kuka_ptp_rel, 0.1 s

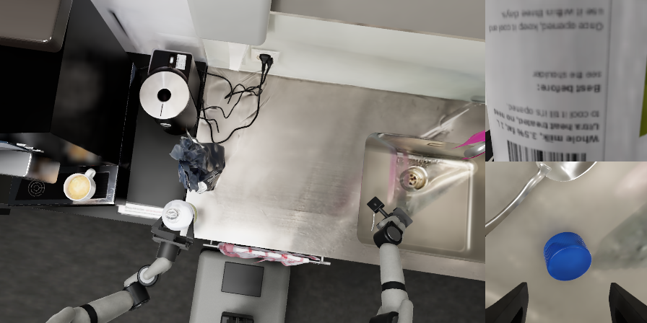R joints -25 49 -36 -68 -14 39 -43, 435 -493 67, 10 -27 -96, 75 -61 25, 51. L joints -71 76 -125 -117 -129 51 -43, 352 226 331, 97 -10 -20, 11 99 0, 73. Camera 350 40 1465, 16 2 -99, 15 -99 0

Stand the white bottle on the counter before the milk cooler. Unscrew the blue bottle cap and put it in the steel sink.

R: PTP_REL {A1 -1.00, A2 2.18, A3 -1.04, A4 -2.84, A5 1.41, A6 1.39, A7 -0.65}
R: GRIP(52.4)
L: PTP_REL {A1 0.13, A2 0.72, A3 0.94, A4 0.88, A5 2.46, A6 0.15, A7 1.66}
L: GRIP(57.8)
